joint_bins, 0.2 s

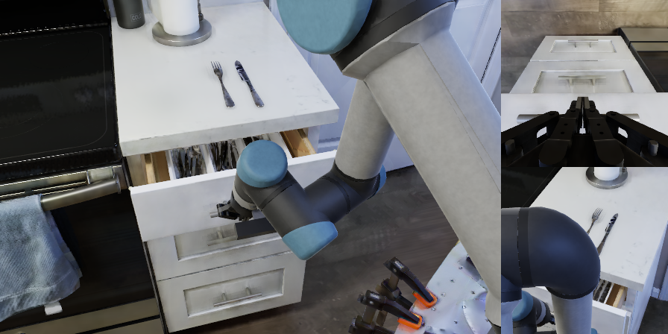R joints -197 -39 123 -198 -102 -156, 560 -80 -135, 32 -31 -89, 69 72 0, 1. Camera 199 470 584, 40 -63 -66, -85 -53 0

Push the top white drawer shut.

126 129 124 131 129 126 0
